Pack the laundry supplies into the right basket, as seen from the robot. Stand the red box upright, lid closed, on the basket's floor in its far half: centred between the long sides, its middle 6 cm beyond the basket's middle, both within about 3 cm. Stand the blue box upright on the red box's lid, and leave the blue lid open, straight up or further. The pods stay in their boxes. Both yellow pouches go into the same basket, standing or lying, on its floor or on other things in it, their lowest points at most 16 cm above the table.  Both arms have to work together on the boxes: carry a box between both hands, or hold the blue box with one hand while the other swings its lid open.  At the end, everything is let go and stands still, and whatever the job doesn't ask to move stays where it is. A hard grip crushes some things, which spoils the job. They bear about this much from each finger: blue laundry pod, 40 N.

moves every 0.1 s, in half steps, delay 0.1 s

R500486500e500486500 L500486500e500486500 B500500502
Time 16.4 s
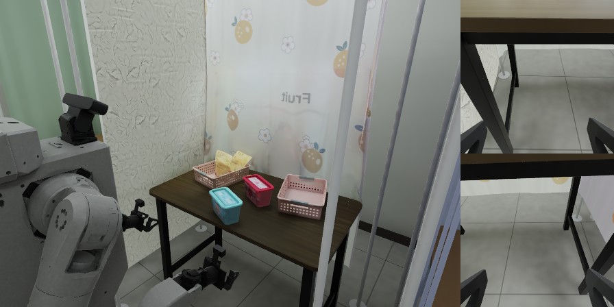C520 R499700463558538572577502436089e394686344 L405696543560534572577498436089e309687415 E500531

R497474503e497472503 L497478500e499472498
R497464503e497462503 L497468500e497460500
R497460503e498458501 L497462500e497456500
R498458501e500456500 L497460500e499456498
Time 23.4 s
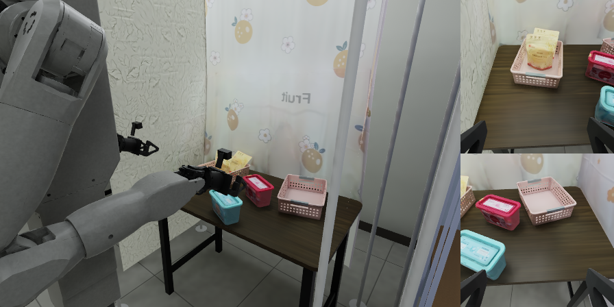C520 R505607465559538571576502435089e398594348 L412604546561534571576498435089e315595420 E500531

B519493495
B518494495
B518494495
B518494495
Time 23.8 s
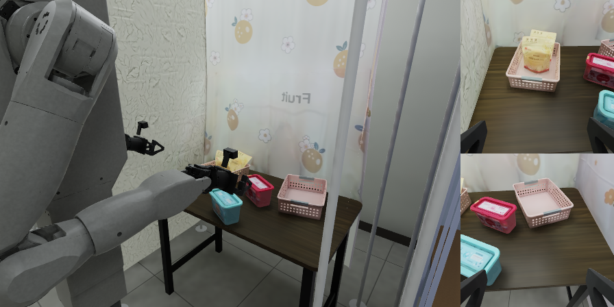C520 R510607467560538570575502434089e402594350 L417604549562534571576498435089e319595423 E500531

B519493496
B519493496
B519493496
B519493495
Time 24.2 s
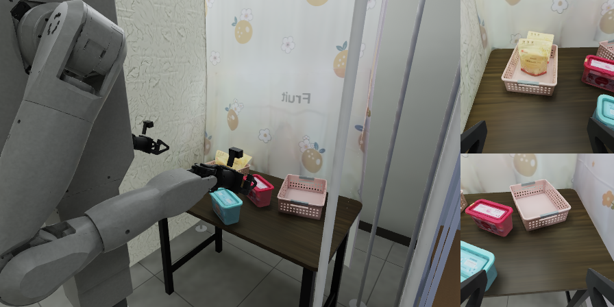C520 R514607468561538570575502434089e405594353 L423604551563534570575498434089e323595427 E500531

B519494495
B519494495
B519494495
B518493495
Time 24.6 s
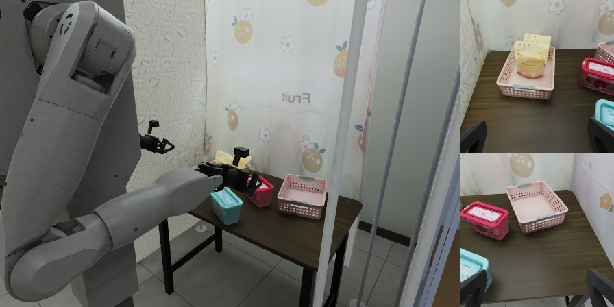C520 R519607469562538569574502433089e409594355 L428604553563534569574498433089e327595430 E500531

B518493495
B518493495
B519494495
B519494495
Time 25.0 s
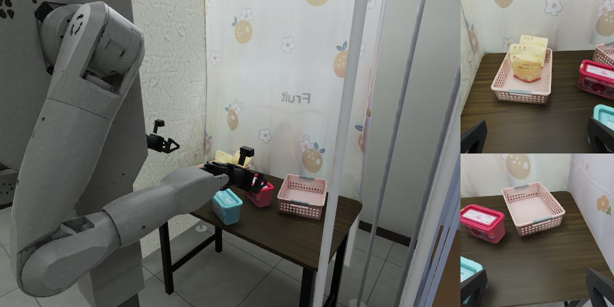C520 R524607471562538568573502432089e412594358 L434604555564534569574498432089e331595433 E500531

B519494496
B519493496
B519493495
B519493495
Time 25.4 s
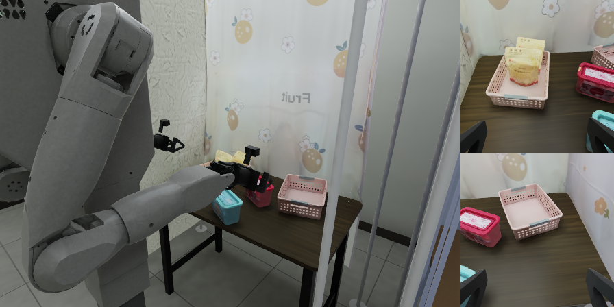C520 R528607472563538568573502431089e416594360 L439604558565534568573498432089e336595437 E500531

B519494495
B519494495
B518494495
B518493495
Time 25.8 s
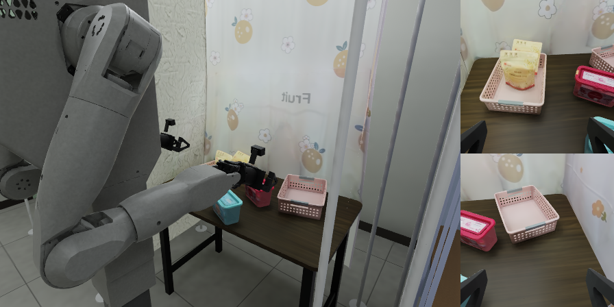C520 R533607473564538567572502430089e419594362 L445604560566534567572498431089e340595440 E500531

B518493495
B519493496
B519494496
B519494495
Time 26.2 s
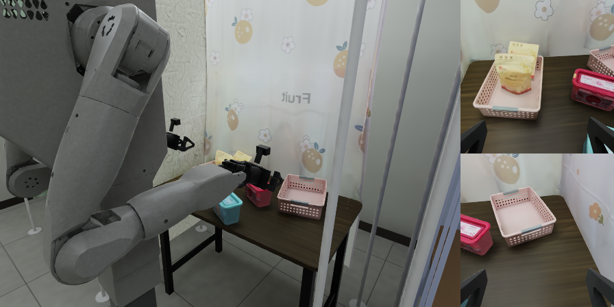C520 R538607474564538566571502430089e422594365 L451604562566534567571498430089e344595443 E500531

B519494495
B519493495
B519493495
B519493495
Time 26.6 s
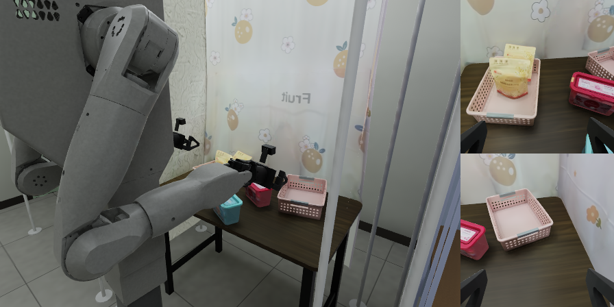C520 R542607475565538566570502429089e426594367 L456604564567534566571498429089e349595446 E500531

B519493495
B518494496
B518494495
B518494495
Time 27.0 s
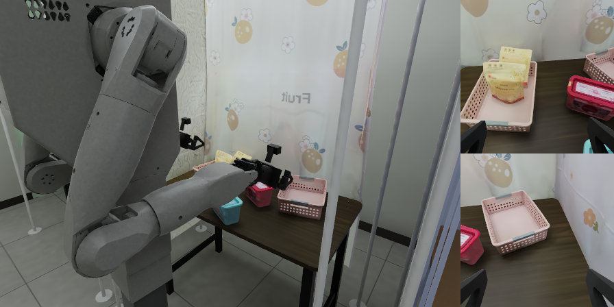C520 R547607476566538565570502428089e430594369 L462604566568534565570498429089e353595449 E500531

B519494495
B519493495
B519493496
B519493496
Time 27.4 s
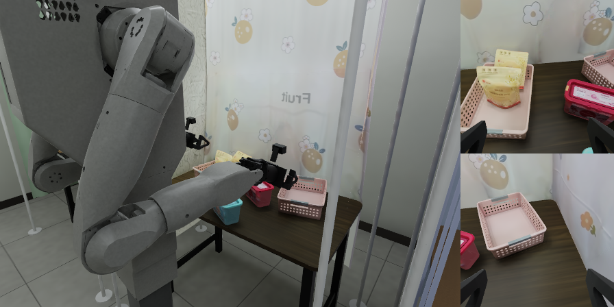C520 R552607477566538564569502427089e433594371 L468604568568534565569498428089e357595452 E500531

B519494495
B519494495
B519494495
B519494495
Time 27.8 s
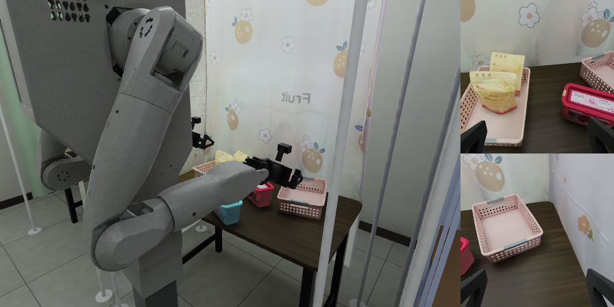C520 R556607478567538564568502427089e437594374 L473604569569534564568498427089e362595455 E500531

B519493495
B519493495
B519493495
B519494495
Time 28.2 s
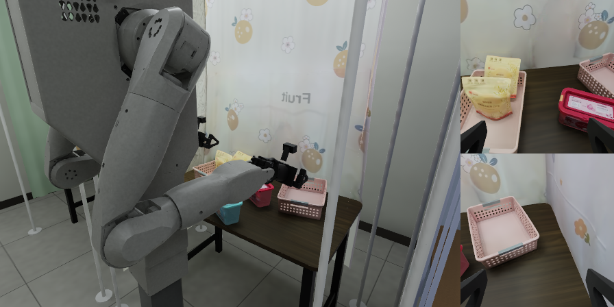C520 R561607479568538563567502426089e441594376 L479604571570534563568498426089e367595458 E500531

B518494496
B518494496
B518493495
B519493495
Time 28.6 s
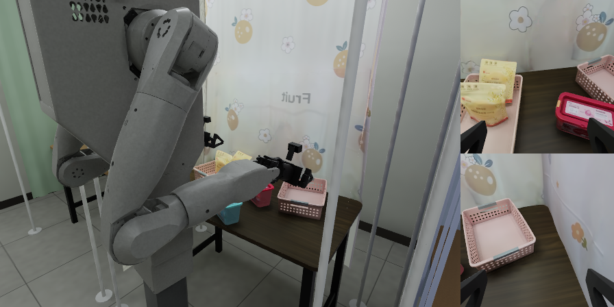C520 R566607480568538562567502425089e444594378 L484604573570534562567498426089e371595461 E500531

B519493495
B519494495
B519494496
B514495497
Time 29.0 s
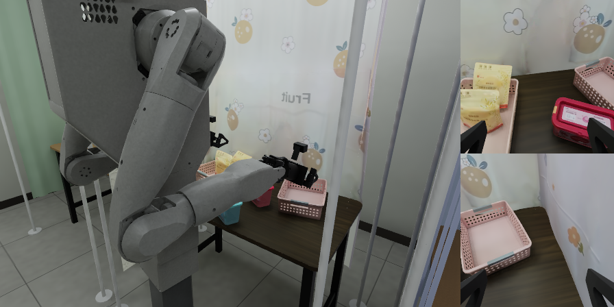C520 R571607481569538561566502425089e448594380 L490604574571534562566498425089e375595463 E500531

B509496498
B505498499
hold
hold
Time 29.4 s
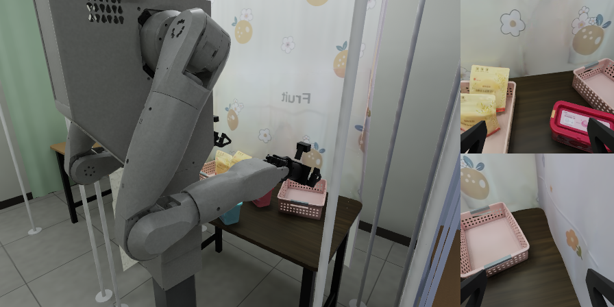C520 R573607481569538561565502424089e450594381 L493604575571534561566498425089e378595465 E500532

hold
hold
E500655
E500655
E500609
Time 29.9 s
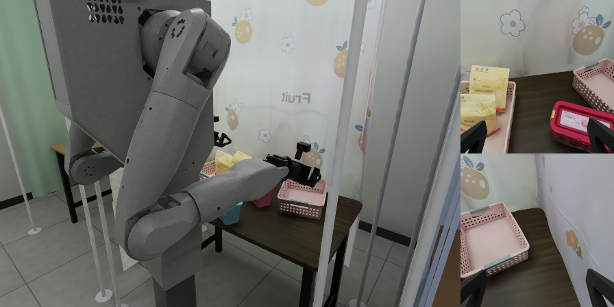C520 R573607481569538561565502424089e450594381 L493604575571534561566498425089e378595465 E500543

E500536
hold
hold
hold
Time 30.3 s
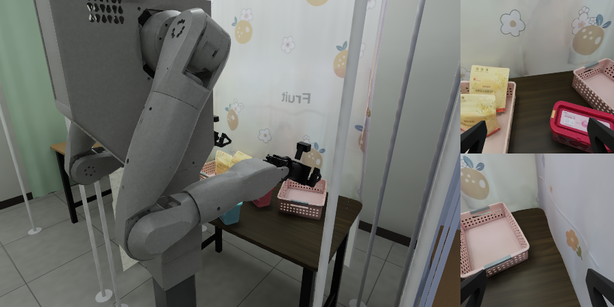C520 R573607481569538561565502424089e450595381 L493604575571534561566498425089e379595466 E500562

R482518532504492514500 L512518505486506495500
R462538565507484525500 L522536511472512489500
R453548584509478532500 L527544521468512488500
R457542585511480530500e533516529 L530542524470512489500
R461542580509480529500e537516527 L532542518468514488500
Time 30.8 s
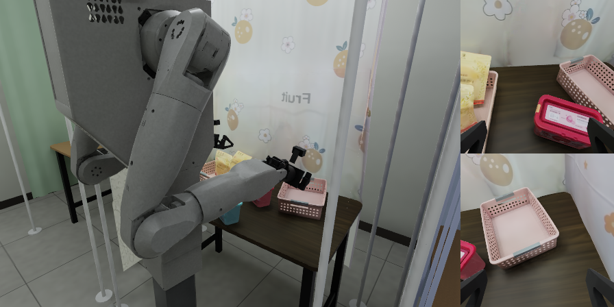C520 R565616493554546570572518433089e452596385 L497611577578539548559479422089e382597470 E500562

R459546581509480529500 L530542521468514488500
R461546578509480529494 L528542522470512489494e521512555
R461544580508480531494e542514534 L528542522470512489494e520510560
R455544585508480531500e548514534 L527542521470514489495
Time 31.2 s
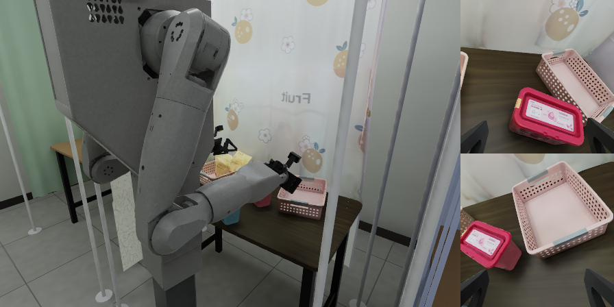C520 R556626509533551579574538445085e458599391 L504620579586541530548456424085e388600479 E500562

R457542585509480529500 L527544524470514489500
R464546577509480529500 L528542522468512488500
R464546577509480529500 L527542524468512488500
R460542582509480529495e559510541 L527540524468514488500e519500575
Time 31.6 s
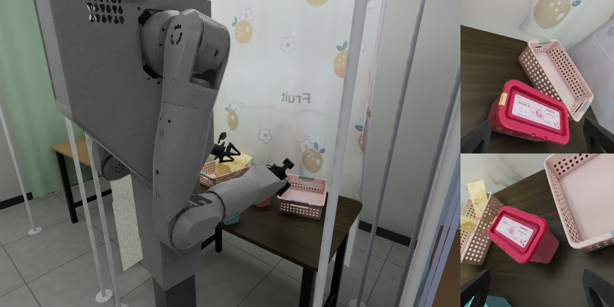C520 R546637525509550586571557459083e467602399 L509630582592538511535435433082e393602490 E500562

R456540587511480530495e564508545 L527542524470514489500e515498583
R479522551504486517500 L526542525471514491495
R511508509 L527542527470512489495
R513492498 L520524517481508494500
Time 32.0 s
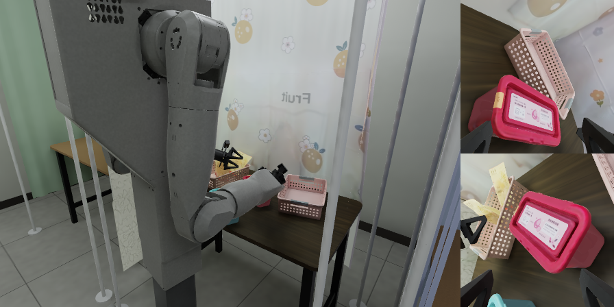C520 R538643539491545589564571470078e475604407 L514639586595530494523419447079e397602503 E500562

R501500496e511498488 L509506511e500494527
Re509498489 L503492503e489496512
R504500495 L496500502
L496500502
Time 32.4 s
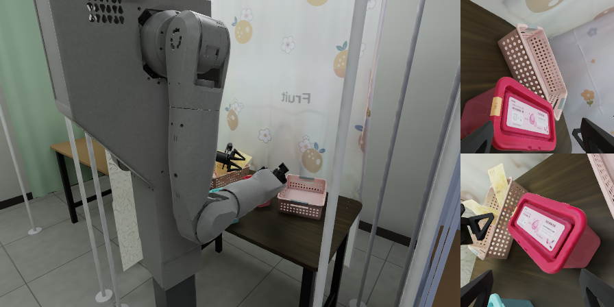C520 R539643538491546588564571469078e477604406 L517641586595528489519415451077e400602509 E500562

hold
hold
hold
hold
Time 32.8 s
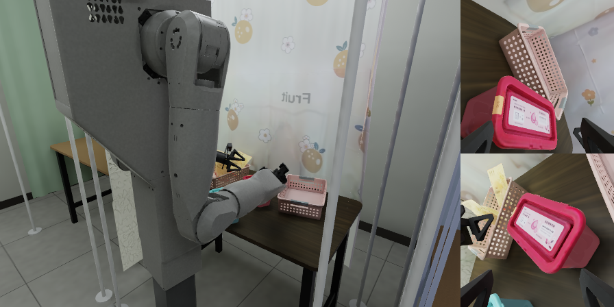C520 R539643538491546588564571469078e477604406 L517641586595528489520415451077e400602509 E500562

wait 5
R497522519 L518520497
R494548537 L537542495
R492560549 L548558491
R494550553 L553548491
R493530550e526498534 L543530487
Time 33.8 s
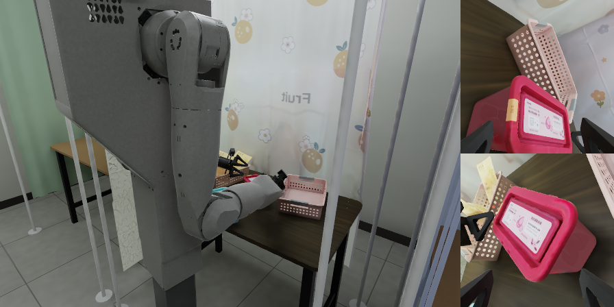C520 R538654543492547588564570468078e479604410 L522650586595529490521416451077e403602511 E500562

R493518542e524498524 L533518484e516498506
R494506532 L524506479e501498498
R500498524 L514504475
R493496526 L508500478
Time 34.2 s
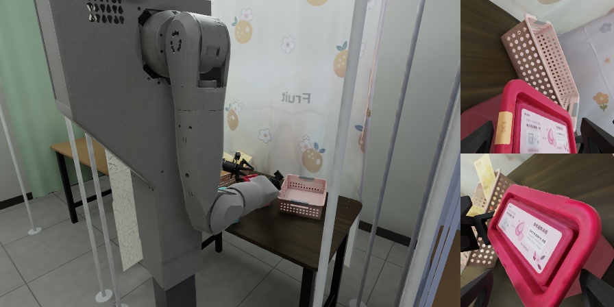C520 R536658550491546588564570469078e483604415 L528653583596528490520415450077e408602512 E500562

R490496526 L510500474
R489490522 L508496478
R487486515e510498501 L510494479
R492452515e508498494 L516460479496500499500
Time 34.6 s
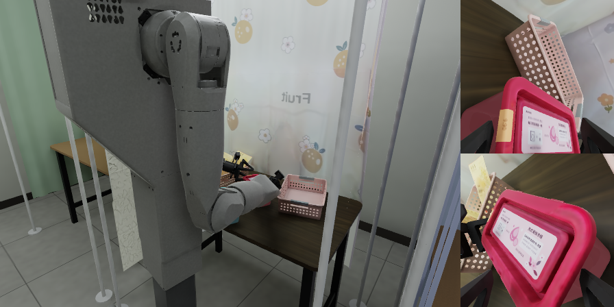C520 R538658552494548588564569467078e483604417 L528653583595530493522417449077e407602510 E500562

R502422513 L523426477
R514396518 L530402478495500493500e489500485
R513390519508500499500 L528402480495502493500e490498494
R507398519507500501500 L529406483495502496500
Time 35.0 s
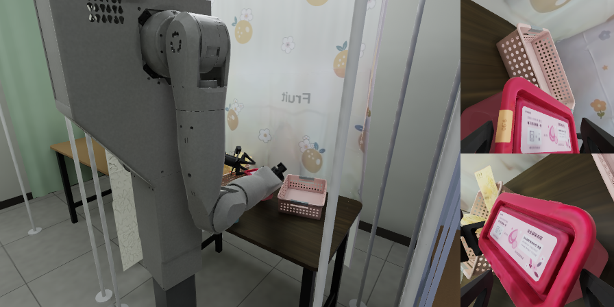C520 R541647552494549587565568465078e485604416 L530642582595532495525417451077e406603507 E500562

R508402521506498502500e521498503 L532410485
R526420522504500501500e541496504 L546426481495498496500e519500493
R543428524507498498500 L557438478495496496500e523500499
R571444525505502497500 L575452475495496496500
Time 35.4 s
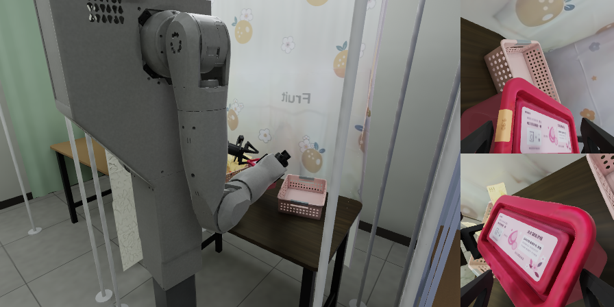C520 R546634554495550587564568464078e489604417 L534629583594534499529417453077e408603506 E500562

R577458530 L584462483494492498500
R586472533504502498500e584484528 L597472484494490498500
R593480531504502498500e592480525 L603476479493490496500e568494501
R597480529503502497500 L606478476493490496500e564492509
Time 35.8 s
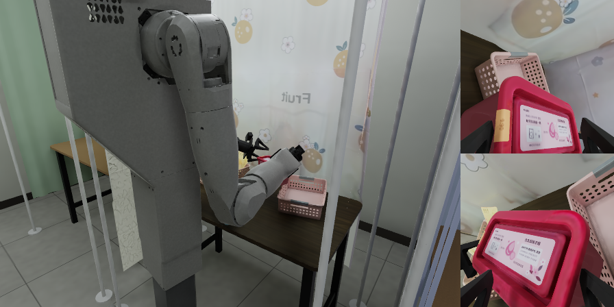C520 R564630557499550587564567462078e501602422 L548625584593536508536417457077e419603504 E500562

R600478532503504497500 L602480478493492496500
R589474541504502498500 L597484489494488498500
R592478538504502498500e579464540 L601482485494488498500
R591482532504502498500e579462534 L602482478493490496500e570482508
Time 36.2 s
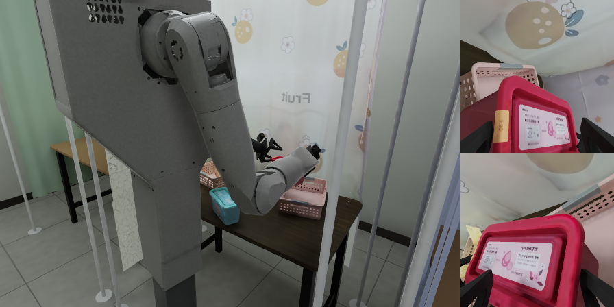C520 R584630560504551586564565458078e516597428 L564626583591539517542417463077e431601504 E500562

R586482533504502498500 L602482475493492496500e563480516
R579484532504502498500 L592484480494494498500
R562488538504500498500 L583486490494492498500
R530488529 L558484485495498496500
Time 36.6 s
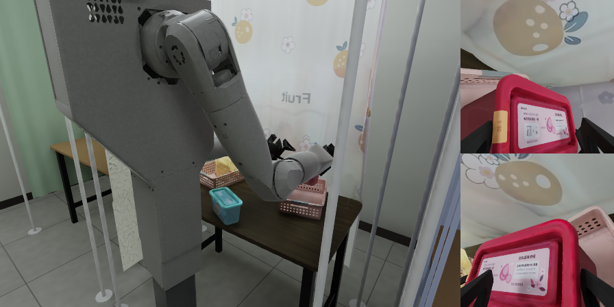C520 R603631563508551585564563456078e528591434 L579627582588541523547417470077e443598505 E500562

R504482520 L533482481497504495500e512492511
R484482518506496502500 L515484486500504494500e496498510
R478490516505496504500 L512488486
R478492516503496503500 L513486488
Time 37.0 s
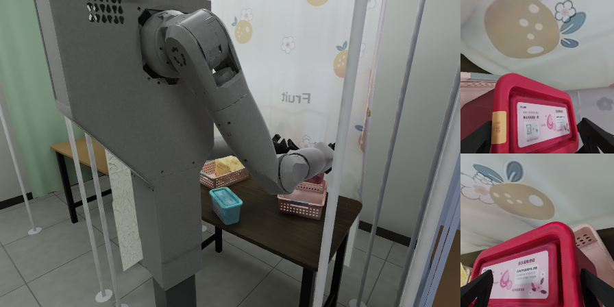C520 R609629565510551586565562455078e532588437 L583626582588541524547416472077e446597507 E500562

R481492513 L513488485
R482492511 L513488485
R485494511 L513488485
R485494511 L512488486
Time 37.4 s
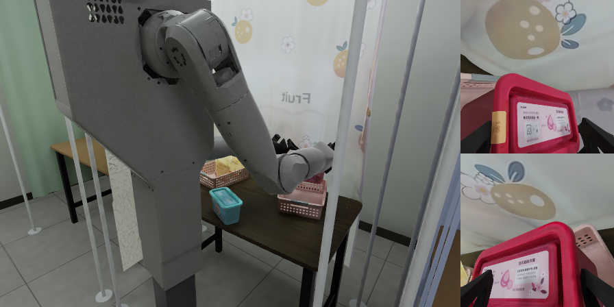C520 R609629565510551586565562455078e532588438 L583626582588541524547416471077e446597507 E500562

R486494509 L512490486
R486496509 L511490488
R486496509 L511488488
R486494509 L512488486
R486494509 L511490488
R486496509 L511488488
R486496509 L512488486
R486494509 L511490488
R486494509 L511488488
R486516519 L511510496
R487538531503496503500 L510532506500500497500
R482558527502494504500 L510550504
R480562520502494504500 L508560497e498494530
R485560514 L509560489e498492533
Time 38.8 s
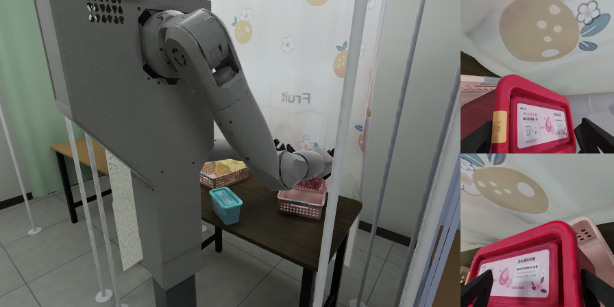C520 R608640566509551585564562456079e533586441 L583636584588541526547416472078e447596509 E500562

R487558515 L509556489498506499500
R484544518 L508544494
R487532518 L512534492
R490516518 L515518489
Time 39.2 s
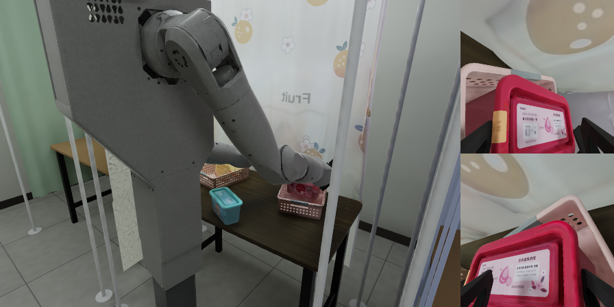C520 R608653566508551585564563456079e534584446 L583648584588541525547416472078e448595513 E500562

R491510516 L513510488
R495502512 L508504491e498496514
R499502504 L501506490e490498515
R504496501 L493506496
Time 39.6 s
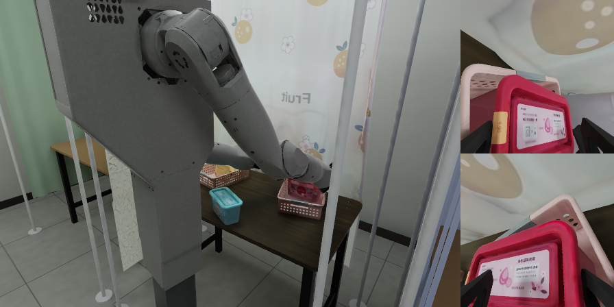C520 R609655567508551586564563457079e535581450 L584651585588540525546416472078e449595515 E500562

R511494496 L487506502
R521496492 L483506504
R529498485 L481506507
R527498487 L485504508
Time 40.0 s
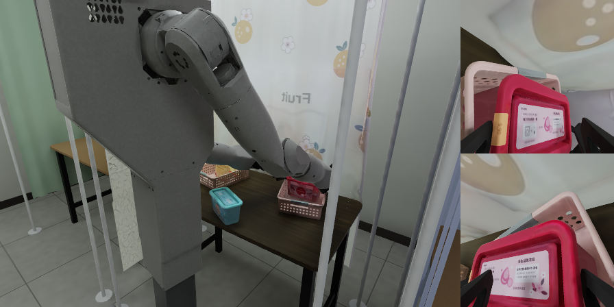C520 R608655567505549587564566460079e536580451 L583651584589539523545415472078e447595517 E500562

R525498487497504495500 L488504511
R525500487497504495500 L487506512
R523500486495504496500 L487506512
R522502484495504496500 L489504512
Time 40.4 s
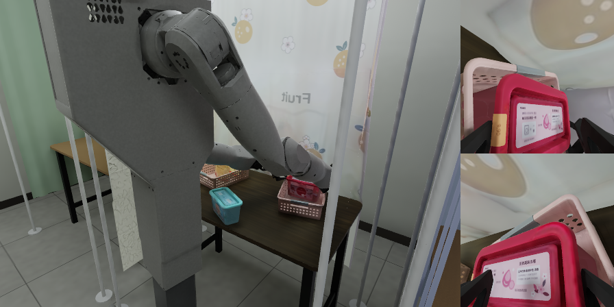C520 R609655567504549587564566460079e537580451 L583651584589539522544415472078e446595517 E500562

R522504484495504496500 L492502509
R520504486 L495502506
R515502489 L495502506
R511500494 L495504503
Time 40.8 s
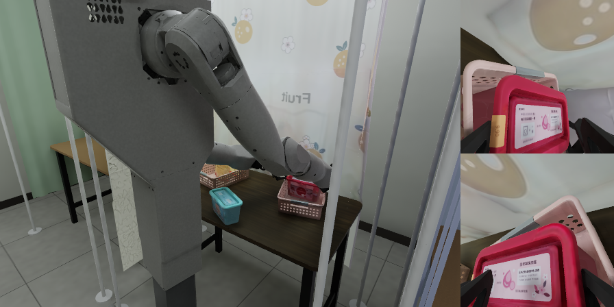C520 R609655567505549587564565460079e537580451 L583651584589539523544415471078e446595517 E500562

R508500494 L496502502
R507498495
R505498497
hold
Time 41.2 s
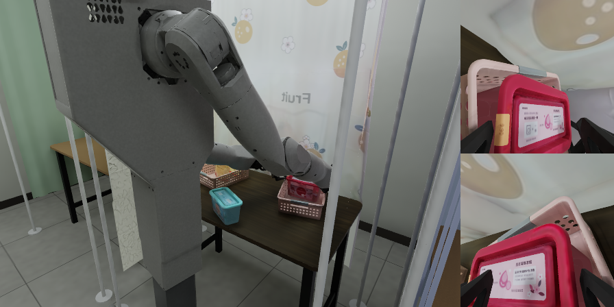C520 R610655566506550587564565459079e537580451 L582651584589539523544415472078e446595517 E500562

hold
hold
R498496487 L492488509
R494496473 L483478517
R481498452 L461466514
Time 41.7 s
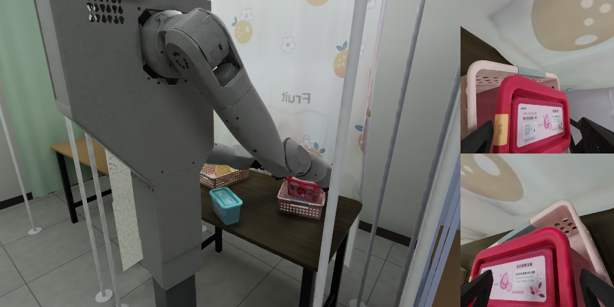C520 R611652566506549587565564459079e536581449 L581650585589539523545415471078e444596516 E500562

R464516432 L444462504
R451520420 L421472484501502496500
R449512424 L406490468503504497500
R447486433 L390506459501506498500
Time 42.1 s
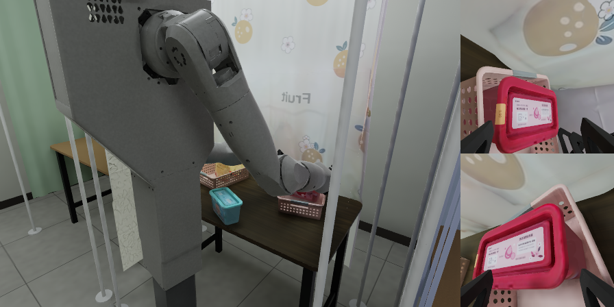C520 R606652555507549587565564459079e531589434 L571641585590537523542415470078e433599514 E500562

R463488460 L423510473
R459478464503496503500 L420510473501504498500
R439476455505496504500 L413496469504506495500
R447480470506496505500 L437490472504504495500
